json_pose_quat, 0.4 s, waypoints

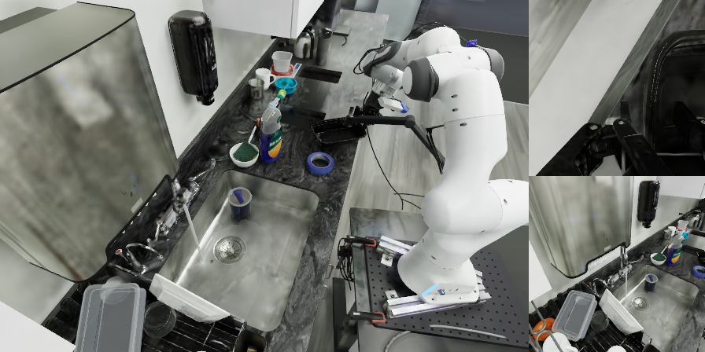R 152 -641 44, 34 24 -91, 85 35 40, 46. Camera 422 471 867, 9 -68 -73, -99 -14 0
{"arm": {"position": [0.152, -0.641, 0.044], "rotation": [0.077, 0.537, 0.817, 0.196], "gripper": 0.046}}

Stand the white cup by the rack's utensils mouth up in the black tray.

{"arm": {"position": [0.153, -0.638, 0.045], "rotation": [0.074, 0.537, 0.816, 0.201], "gripper": 0.045}}
